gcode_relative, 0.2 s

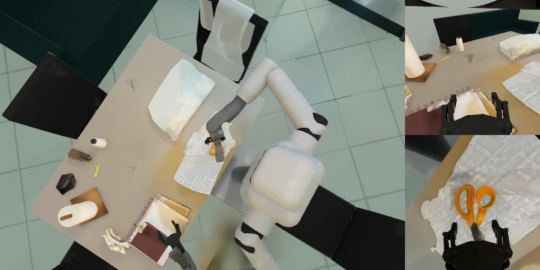R 281 -52 31, -9 10 -99, 71 70 0, 72. L 263 433 169, 89 -38 -26, -40 -92 -3, 72. Camera 266 107 1356, 7 -11 -99, -85 -53 0

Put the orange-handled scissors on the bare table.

T1 G91 G1 X-0.2 Y0.2 Z-6.6 A0.1 B0.1 C-0.1 S72.4
